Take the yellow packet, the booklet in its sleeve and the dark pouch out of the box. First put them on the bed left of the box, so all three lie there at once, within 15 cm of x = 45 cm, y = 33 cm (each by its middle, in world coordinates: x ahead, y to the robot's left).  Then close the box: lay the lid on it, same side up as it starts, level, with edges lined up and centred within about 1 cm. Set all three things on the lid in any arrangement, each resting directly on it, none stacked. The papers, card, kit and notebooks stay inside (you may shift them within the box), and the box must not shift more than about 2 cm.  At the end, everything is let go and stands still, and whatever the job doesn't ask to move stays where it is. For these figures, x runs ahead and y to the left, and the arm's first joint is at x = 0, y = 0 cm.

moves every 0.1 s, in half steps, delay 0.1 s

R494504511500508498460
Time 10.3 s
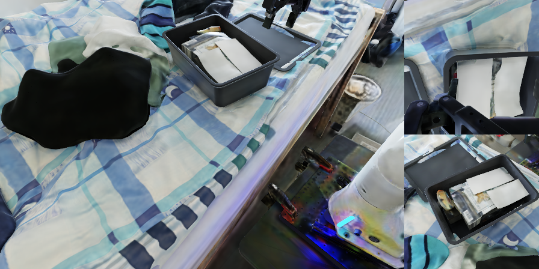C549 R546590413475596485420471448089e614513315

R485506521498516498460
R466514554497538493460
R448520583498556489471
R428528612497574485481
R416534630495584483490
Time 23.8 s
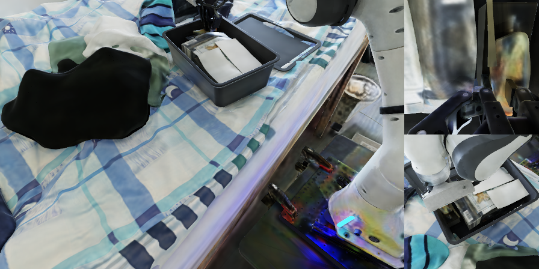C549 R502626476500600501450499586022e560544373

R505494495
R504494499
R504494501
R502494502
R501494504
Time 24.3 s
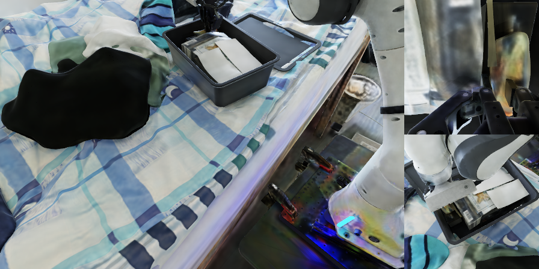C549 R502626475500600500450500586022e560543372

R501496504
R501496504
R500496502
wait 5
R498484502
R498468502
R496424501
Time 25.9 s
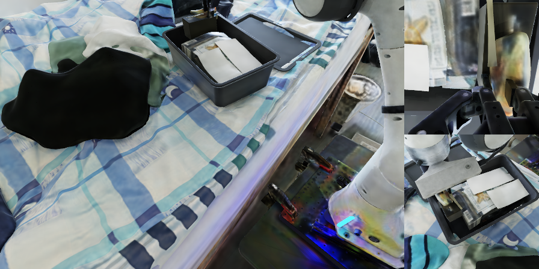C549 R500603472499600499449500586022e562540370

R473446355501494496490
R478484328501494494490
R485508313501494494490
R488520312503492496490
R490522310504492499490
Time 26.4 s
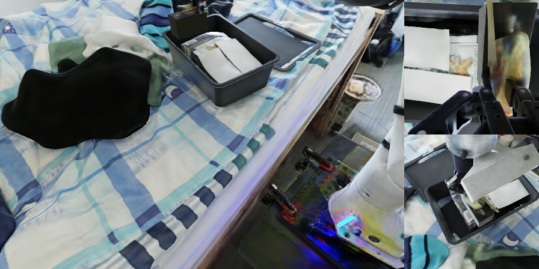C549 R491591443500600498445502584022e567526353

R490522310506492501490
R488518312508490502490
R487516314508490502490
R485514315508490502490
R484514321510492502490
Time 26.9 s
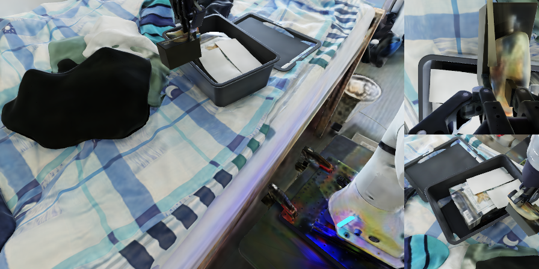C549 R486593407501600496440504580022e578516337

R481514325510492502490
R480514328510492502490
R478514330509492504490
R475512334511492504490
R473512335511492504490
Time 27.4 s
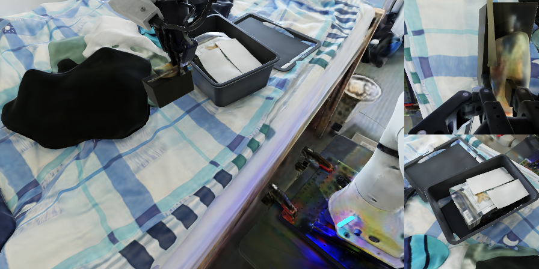C549 R481595372502600496436504576022e587513327

R471510335509492506490
R469516344509492506490
R469522353507492506490
R472554386505496505490
R477584416505498507490
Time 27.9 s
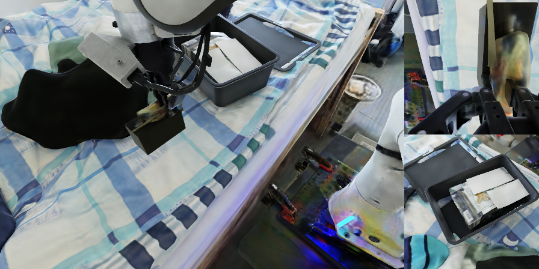C549 R477598341503600499431503572022e591512322

R483610456503500507490
R485624483
R484610499
R483592503
R481566502
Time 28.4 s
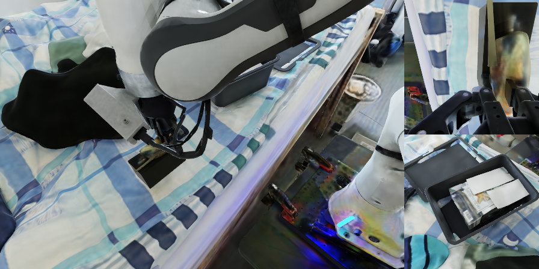C549 R477617335502600499431502572022e588512322

R484548501503500507490
R484528501503500507490
R484516501503500507490
R484508501503500505490
R484504501503500505490
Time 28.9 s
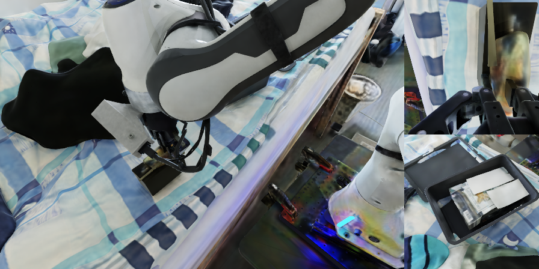C549 R476622335502600499431502572022e585513322

R484504501503500505490
R484504501503500505490
R485506501
R489506504
R495504505
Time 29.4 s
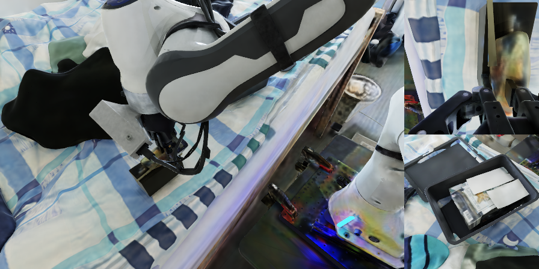C549 R475622334500600499431501572022e585513322

R498502508
R499500506
hold
hold
hold
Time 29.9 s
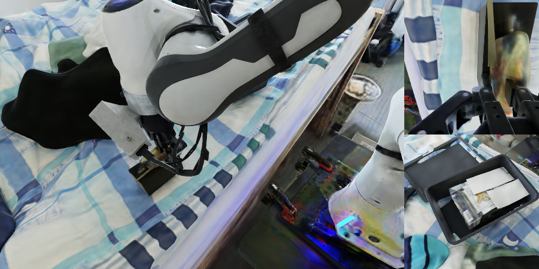C549 R474623335500600500431500572022e584513322

hold
R500498500500500500531
R500498500500500500531
R500498500500500500531
R500498500500500500522
R500498500500500500512
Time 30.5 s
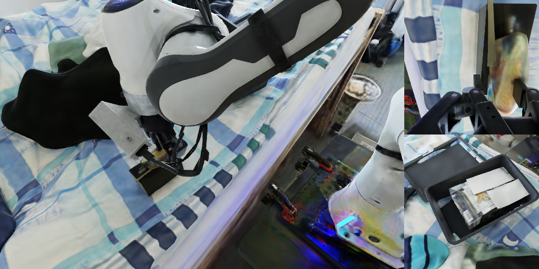C549 R474623335500600500431500572049e584513322

hold
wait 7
R502482500
R502464500
R502426509
R509396518
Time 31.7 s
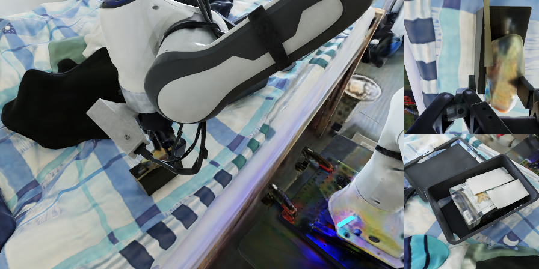C549 R473620335499600501431499572052e585513322

R512402562498504498520
R514420601498506498520
R516458648498508498517
R517488677496508497508
R516506689497506495500
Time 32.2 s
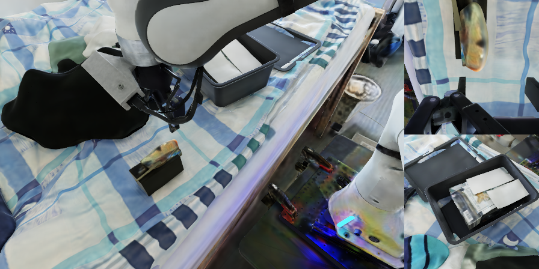C549 R475605354497600502436497577073e588512324

R510514690495506495500
R504514689495506495500
R500514688495506495500
R498514687497506495500
R498512687497504495500
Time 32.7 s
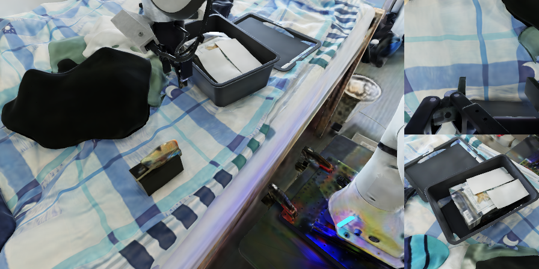C549 R478606390497600502443497582073e581515332

R496512689495504495500
R496512689495504495500
R492512688493506494500
R489514683493506496500
R485514662492504498500
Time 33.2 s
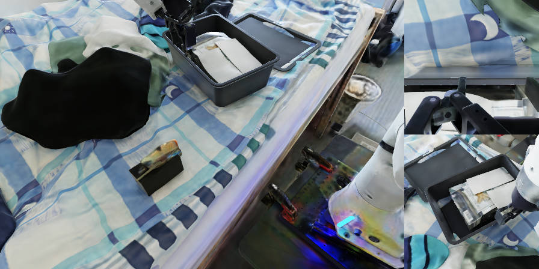C549 R480607426499600504450497586073e570522345

R483514641492502498500
R481512602492500498500
R479510571492498498500
R478506536494496501500
R481504514494494501500
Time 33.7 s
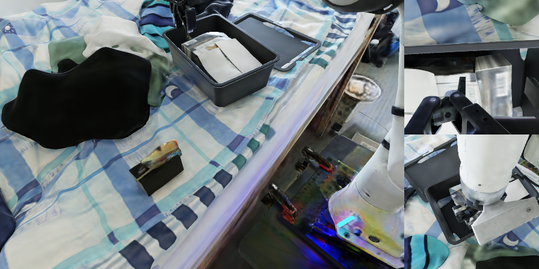C549 R480608447500600503454497589073e561531357

R486504499494494501500
R491502494494494501500
R493504493494494501500
R496504491492494500500
R497506495494494501500
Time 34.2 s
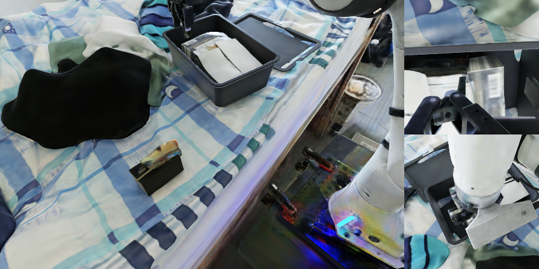C549 R479608447500600502453498588073e559533359

R496506499
R498504500
hold
hold
hold
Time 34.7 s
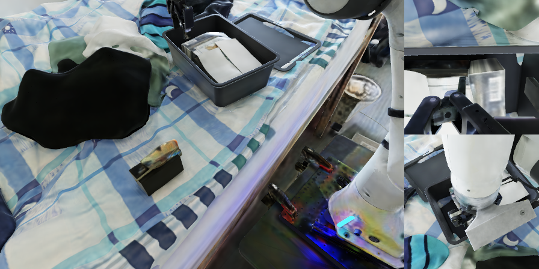C549 R478609447500600500451500587073e558534359

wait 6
R502516498
R502534498
R502564500
R500588502
R495592505
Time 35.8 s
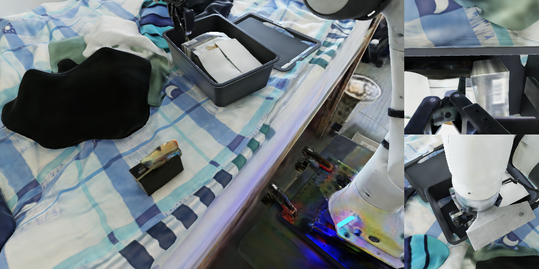C549 R479614447501600499452501588073e558535359

R495586505
R495572505
R497562505
R506544511
R513530517
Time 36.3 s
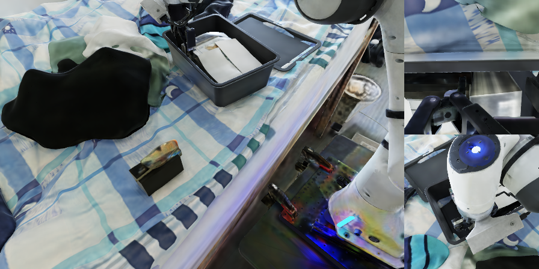C549 R480627447501600499452502588073e556536361

R518518520
R520510522
R515508517
R510508512
R510508512
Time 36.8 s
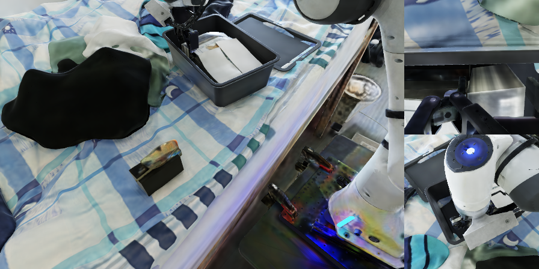C549 R482628449501600498452502588073e556537361

R510508512
R510508512504500503460
R510506510504500501460
R509502506502500500460
R507500504502500500460
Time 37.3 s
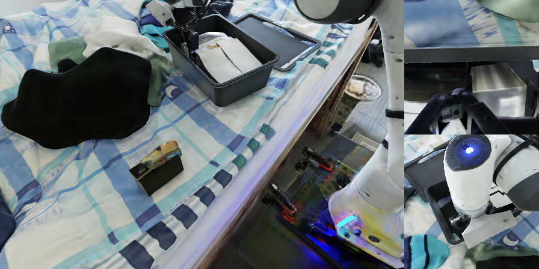C549 R482629450500600499452501588050e557537361

R506498501502500500460
R504498499502500500460
R504498499500500498460
R504500499
R505500497
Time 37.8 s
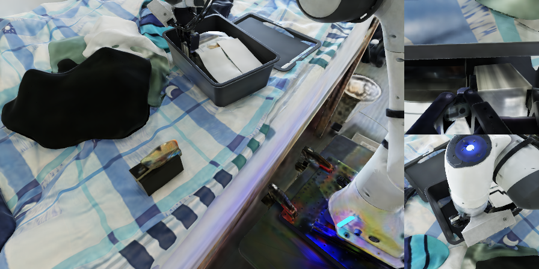C549 R482629451499600500452499588050e557536361

R503500496
R505500497
hold
hold
hold
hold
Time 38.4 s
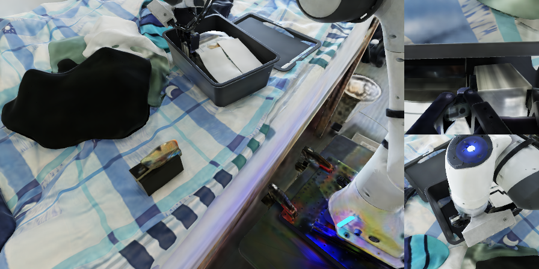C549 R482629451500600501452499588050e557536361

hold
hold
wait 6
R488492508
R480484516
R476454518
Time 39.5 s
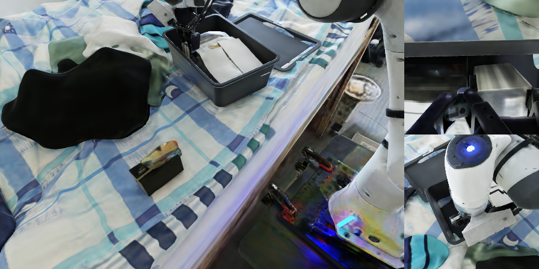C549 R483629450501600500452501588050e557536361

R472424525
R470378528
R466342528505500505490
R458332508505500505490
R452332486505498505490
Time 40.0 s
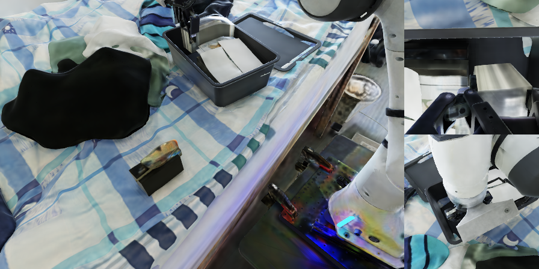C549 R483610452502600498452503588050e558535361

R437374438505496505490
R423414400505494505490
R409460359505492503490
R406488334504492503490
R411504318504490503490
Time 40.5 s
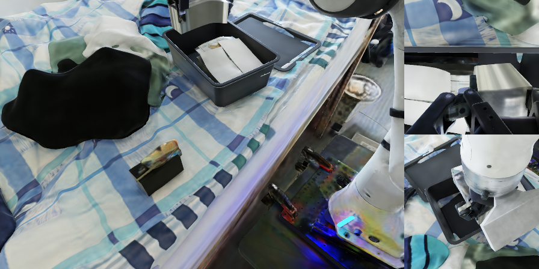C549 R474593435502600498449503586050e559531354

R415508319503490505490
R418508322504492509490
R420506324504492509490
R421506327506492511490
R419504326506492511490
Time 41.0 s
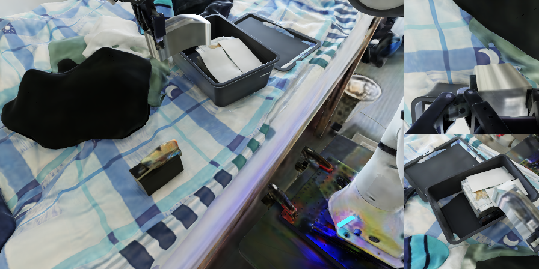C549 R462595401505600498443504582050e561525342

R417504328504492511490
R415504327504492511490
R413504329504492511490
R411504328504494511490
R409504328502494511490
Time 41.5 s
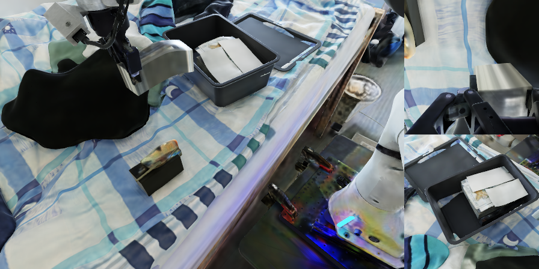C549 R451596367505600499437503578050e561522333

R407504330502494511490
R409524348501494513490
R409542367500494512490
R421584408500498510490
R432618443498500510490
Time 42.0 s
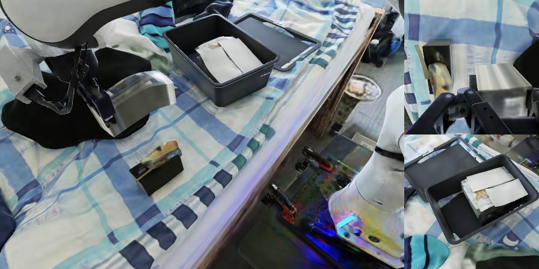C549 R442600339504600501433502574050e558524327

R444628472498502510490
R455624489498502510490
R461594492498502510490
R465568493500502510490
R465544493500504512490
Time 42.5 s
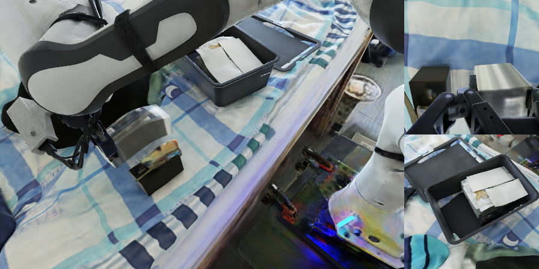C549 R440622336505600501432503573050e552527327

R465532493500504512490
R465520493500504512490
R465510493500504510490
R463504492500504510490
R463502492500504510490
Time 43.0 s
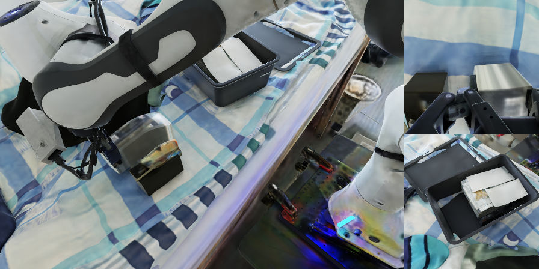C549 R440626337505600501432503574050e552528327

R463502492498502510490
R463502492498502510490
R467502491498502510490
R473502492499502506490
R483500492
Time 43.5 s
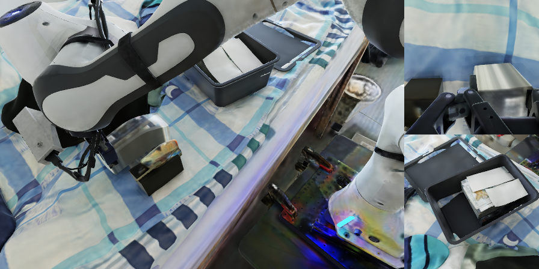C549 R437627336500600501433499574050e551528327

R489498496
R495498497
hold
hold
hold
